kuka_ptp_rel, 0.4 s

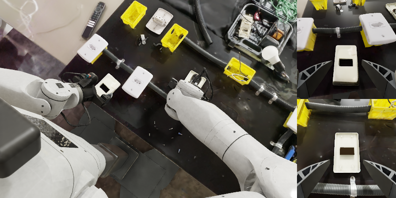R joints -16 -44 -27 -106 122 3 -52, 408 -147 27, 44 2 -90, 4 -100 0, 89. L joints 100 -32 -32 -135 -67 15 64, 227 139 35, 54 -7 -84, -12 -99 0, 89. Camera 134 -152 826, 20 14 -97, 58 -81 0

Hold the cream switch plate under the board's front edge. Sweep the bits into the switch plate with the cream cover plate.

R: PTP_REL {A1 -1.32, A2 -0.98, A3 -0.39, A4 1.94, A5 -0.80, A6 -0.75, A7 1.19}
R: GRIP(89.8)
L: PTP_REL {A1 0.05, A2 -0.50, A3 0.47, A4 2.34, A5 1.04, A6 -0.95, A7 -1.77}
L: GRIP(89.8)
